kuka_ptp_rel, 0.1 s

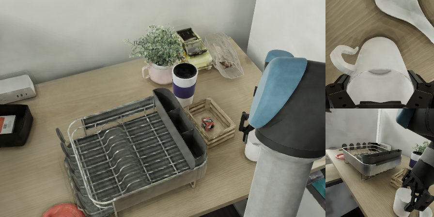R joints -219 -66 105 -112 -90 1, 471 -207 65, -23 19 -95, -64 -76 0, 68. Camera -48 353 972, 63 -28 -73, -40 -92 0

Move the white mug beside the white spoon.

PTP_REL {A1 0.02, A2 0.07, A3 -0.06, A4 -0.02, A5 -0.01, A6 -0.04}
GRIP(84.8)
